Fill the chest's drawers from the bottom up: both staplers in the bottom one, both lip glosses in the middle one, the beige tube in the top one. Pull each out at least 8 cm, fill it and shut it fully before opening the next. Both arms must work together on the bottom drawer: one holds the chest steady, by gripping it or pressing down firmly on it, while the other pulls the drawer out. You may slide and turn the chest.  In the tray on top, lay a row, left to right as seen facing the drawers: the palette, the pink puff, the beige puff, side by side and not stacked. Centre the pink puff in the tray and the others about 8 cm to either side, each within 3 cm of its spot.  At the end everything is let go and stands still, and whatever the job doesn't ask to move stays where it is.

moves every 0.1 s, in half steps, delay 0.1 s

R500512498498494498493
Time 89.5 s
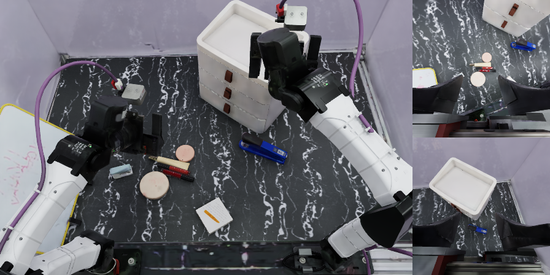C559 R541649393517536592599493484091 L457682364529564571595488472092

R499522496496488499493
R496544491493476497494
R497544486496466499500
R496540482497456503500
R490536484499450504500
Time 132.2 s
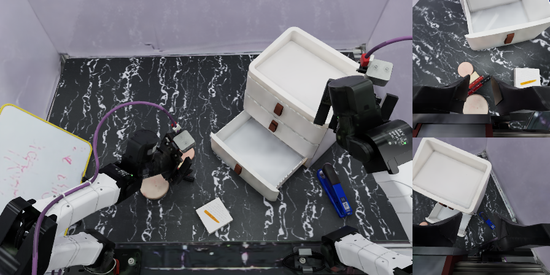C559 R577660359535551579593495462083 L480714362569552550556506417055

R496530474494474499500 L442488488485526514500
R502544481492474500500 L439494483481528515500
R507560484490472500500 L426490488479528515500
R501540494497474503500 L439490491482522510500
R498542498499470504500 L443504482480526511500
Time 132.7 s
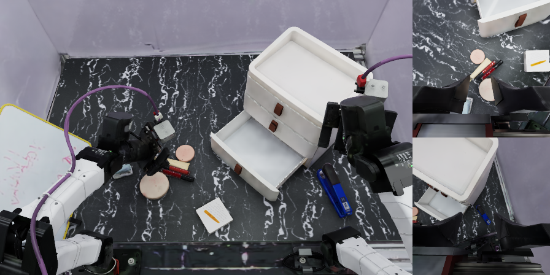C559 R579670352526559577596491475083 L464710366566562544549509413055

R496548501501466506500 L439516473477528509500
R503566497497464505500 L423514476476528512500
R496550501501466504500 L439506483481522506500
R491544506503462503500 L446508477482524504500
R492548508503458503500 L448514471482526502500
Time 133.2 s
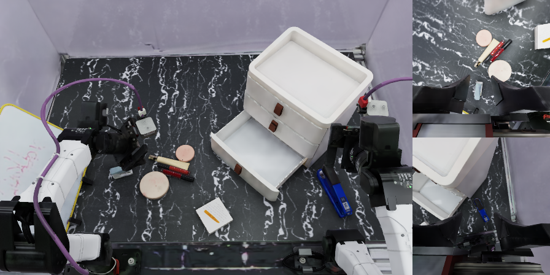C559 R583683348516565574599493485083 L449711366561572534541508409055

R498564502501456504500 L437518473480524502500
R499546504502464502500 L448514479482518500500
R493546506504458501500 L460514476483518498500
R494546508506456501500 L466514475485518497500
R501556504505458503500 L460516478485516497500
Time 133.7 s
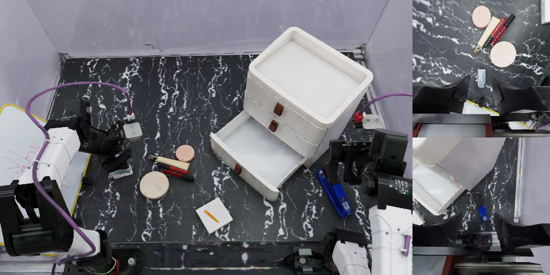C559 R585697345503571570600496500083 L438714364558578523531505405055

R501542506506466501500 L465514483487510495500
R494530512508464500500 L476510485487508495500
R493524514510466500500 L484508485488506494500
R497528513508470500500 L485506487488504494500
R500526510508476500500 L487506489488502494500
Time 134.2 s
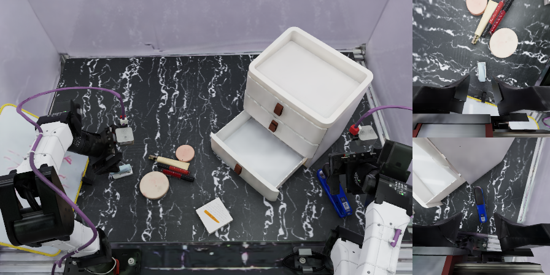C559 R586707342492574566599499513083 L432717363558580518525504403055

R499518513508476500500 L489504488488502494500
R497508515510480500500 L494502491488500494500
R497504515510482500500 L496500491488500492500
R497506513510484500500 L500500490488498492500
R498510511508486500500 L500500490488498490500
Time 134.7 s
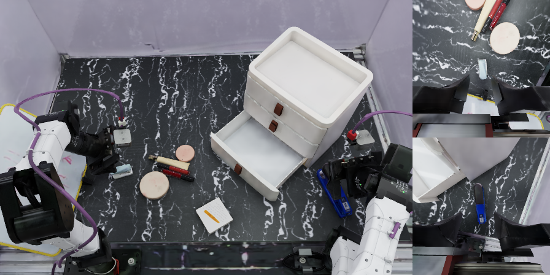C559 R587711342487575564598499521083 L430717363557581517522504403055

R500512510508486500500 L502500489488496490500
R500512510507486503500 L502500489488496490500
R498504511509488502500 L504500491490496492500
R497500513511490502500 L507498494494498491500
R493496514511490502500 L507496496496498493500
